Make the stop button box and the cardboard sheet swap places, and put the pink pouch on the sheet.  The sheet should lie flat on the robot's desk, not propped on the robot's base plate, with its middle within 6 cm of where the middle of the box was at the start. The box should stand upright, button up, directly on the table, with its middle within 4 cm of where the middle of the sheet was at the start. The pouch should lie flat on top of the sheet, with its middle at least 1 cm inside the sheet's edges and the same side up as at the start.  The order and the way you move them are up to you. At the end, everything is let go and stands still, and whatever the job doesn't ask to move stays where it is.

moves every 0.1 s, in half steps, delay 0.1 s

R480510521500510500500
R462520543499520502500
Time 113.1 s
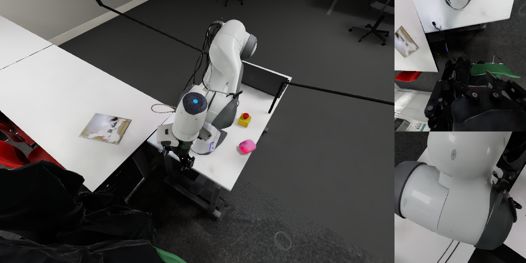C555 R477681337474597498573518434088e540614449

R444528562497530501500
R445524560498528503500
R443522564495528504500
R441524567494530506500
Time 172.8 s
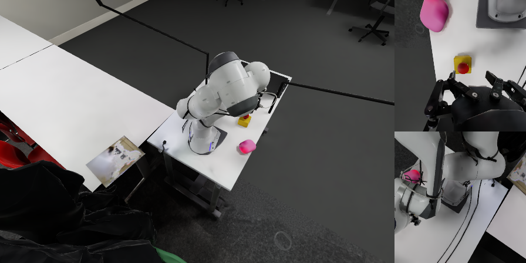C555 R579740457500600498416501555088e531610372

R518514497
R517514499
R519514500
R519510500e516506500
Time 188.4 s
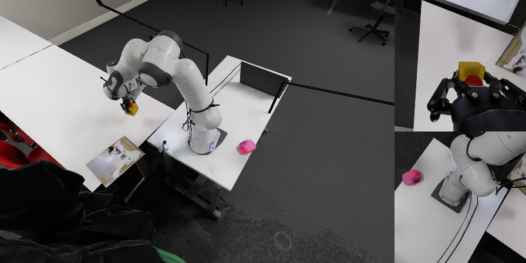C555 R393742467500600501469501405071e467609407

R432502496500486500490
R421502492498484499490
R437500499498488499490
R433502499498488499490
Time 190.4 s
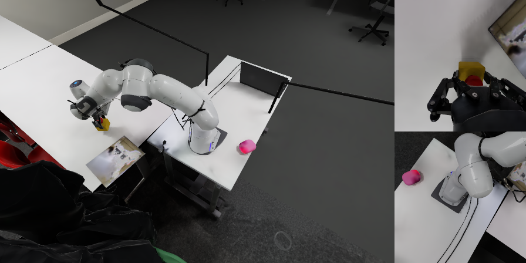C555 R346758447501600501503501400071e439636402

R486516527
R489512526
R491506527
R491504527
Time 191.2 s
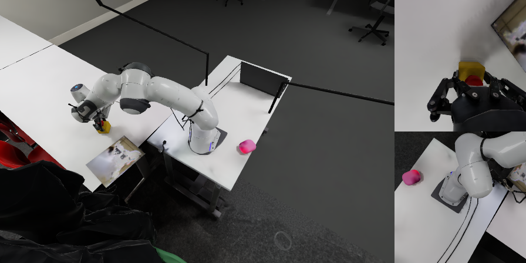C555 R345764447502600501502501400071e437640402

R491504530500504504490
R492502528
R492502528
R494502529
R494502529
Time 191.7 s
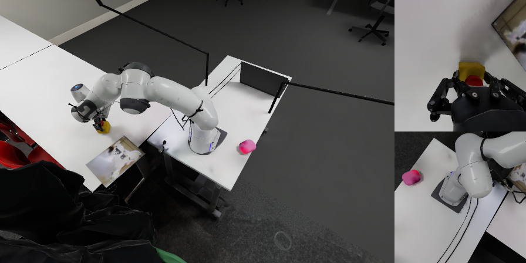C555 R345764447502600500502500400071e437640403

R495502527
R498502520
R500502512
hold
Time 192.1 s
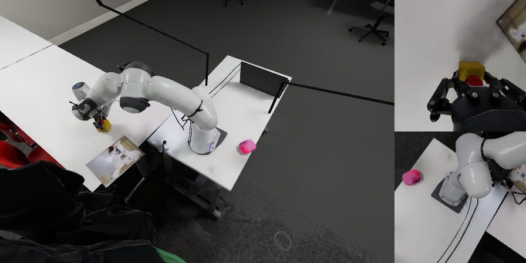C555 R344764450500600500500500400071e436641405

hold
hold
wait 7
R502502497503500499517
R502502497503500499517
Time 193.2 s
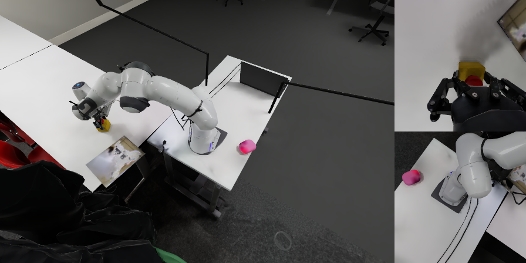C555 R344764451500600500500500400071e436641405

R502502497503500499517
R504500498501500498511
R503494502
R501488505
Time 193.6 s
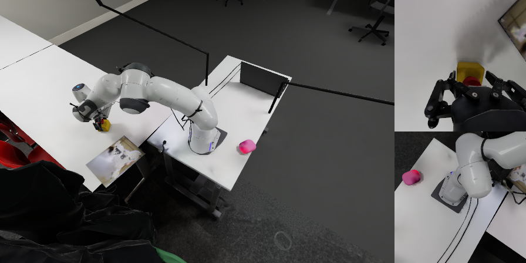C555 R344766450500600501502501400088e436641404

R501488505
R501488505
R502488501
R503490499
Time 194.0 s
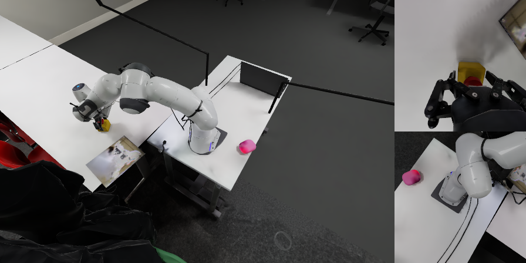C555 R344765450500600502501501400088e436641404

R502492497
R504496498
R507470497
R507442497
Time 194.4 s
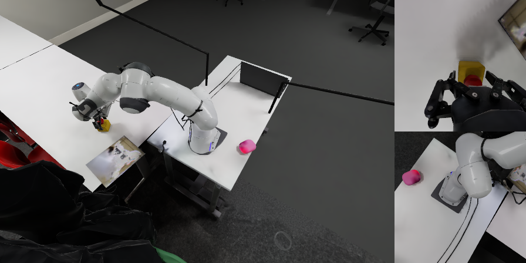C555 R344764451500600502501502400088e437640404

R504400498
R505366496
R523372470509494505500
R541390443519490511500
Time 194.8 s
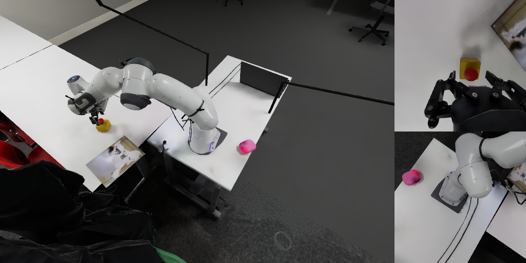C555 R343750452500600502501502400088e440634403

R564440417526486516495
R577480404529484518495
R577506411527484517500
R578512421526484518500e582442449
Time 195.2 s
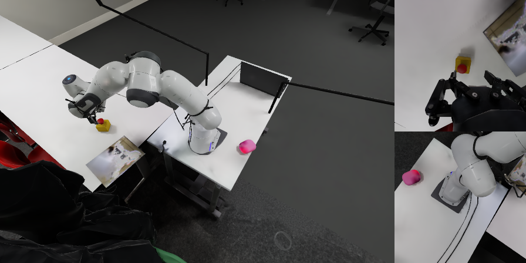C555 R348739442493599515507516401083e451623395

R576508429528482519500e580448453
R571502438524484519500
R569498432524484519495
R567498428525482520495
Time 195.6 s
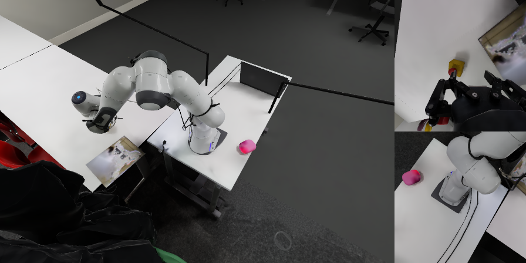C555 R357741431485594530514532406082e461617386

R559498433524482519500
R560498429524482522500
R558498432527482521500
R549496443527484521500
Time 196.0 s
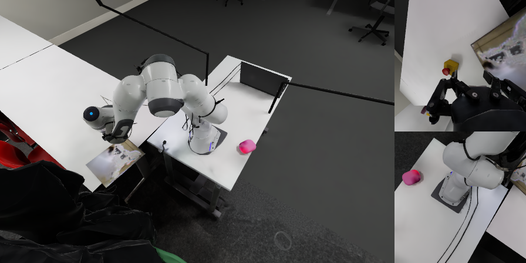C555 R367741420475589539519544412078e472615375

R544496443530482523495
R540492442534482525495
R533488450534482525500
R532484447536480526500
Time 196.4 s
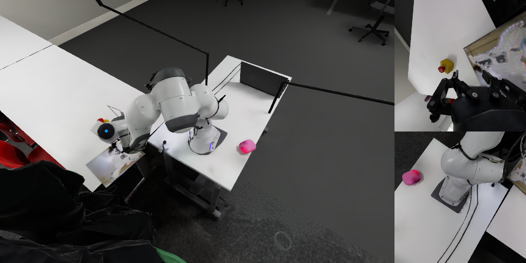C555 R377743409466581547522555420073e484619360

R529480445537480527500
R524478449536482526500
R524474445535480528495
R526472441535480528495
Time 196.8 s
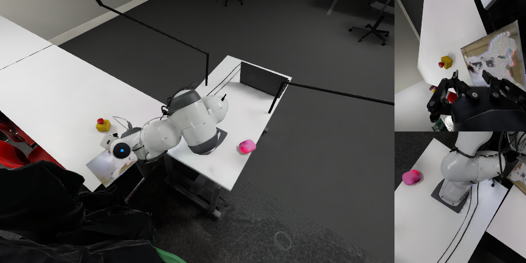C555 R385744399456571556524569431072e500630346

R524472445532482529500
R530474439533482527500
R535480435535482528500
R530484439531482526500
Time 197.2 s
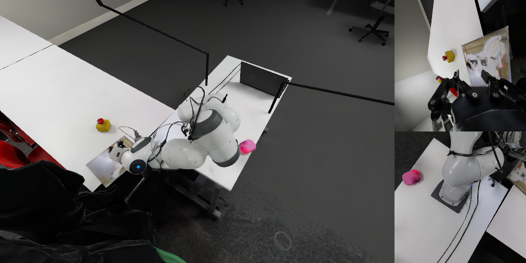C555 R392743390445557561523580445068e519643338

R532490435533480527495
R533496434536480529495
R522496445529484525500
R518508443531482526500e595622518
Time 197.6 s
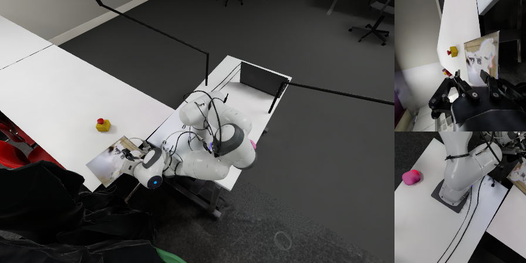C555 R400744381435541563519590461063e538657338

R516522439535478528500
R509548447537478527495
R499566455541476529495
R489556468533478527500
